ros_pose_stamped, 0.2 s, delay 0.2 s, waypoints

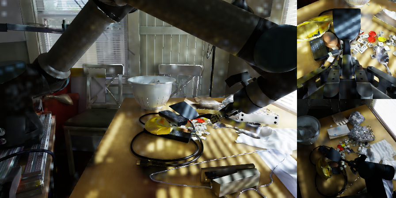R 627 -223 89, -11 73 -68, 98 21 6, 17. Camera 165 -668 322, 40 88 -27, 91 -41 0
pose: {position: {x: 0.6272, y: -0.2229, z: 0.0892}, orientation: {x: -0.566, y: -0.720, z: -0.273, w: 0.294}}
gripper: {position: 0.0175}

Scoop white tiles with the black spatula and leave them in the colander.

pose: {position: {x: 0.6279, y: -0.2466, z: 0.1163}, orientation: {x: -0.630, y: -0.714, z: -0.207, w: 0.225}}
gripper: {position: 0.0008}
